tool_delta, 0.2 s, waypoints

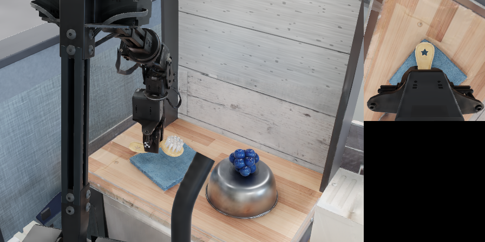R -47 471 643, -3 100 2, 18 -2 98, 19. Camera 522, 0 55 83, 100 0 0

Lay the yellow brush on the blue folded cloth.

R480508498500497512481
